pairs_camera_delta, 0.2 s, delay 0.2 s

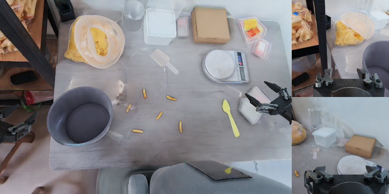R 401 -34 780, -53 -61 58, 84 -46 28, 98. L -361 39 643, 19 -49 85, 94 35 0, 63. Camera 854, 16 -24 -96

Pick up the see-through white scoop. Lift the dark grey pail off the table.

R: position x=-23 y=-7 z=+9 rotation rx=+1.1 ry=-0.7 rz=-0.7 grip=-1 | L: position x=+6 y=+2 z=-6 rotation rx=-1.7 ry=+0.2 rz=-0.5 grip=-2
